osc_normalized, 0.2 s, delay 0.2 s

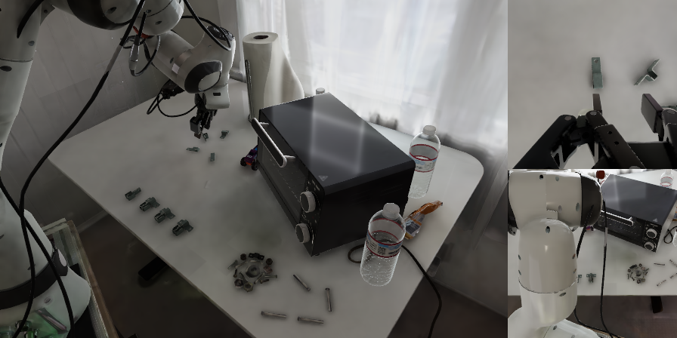R 484 367 76, -16 36 -92, 83 55 7, 46. Camera 190 -541 647, 35 70 -62, 86 -51 -9

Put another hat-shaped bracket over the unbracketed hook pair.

[0.132, 0.063, -0.044, -0.067, -0.021, 0.040, -0.05]
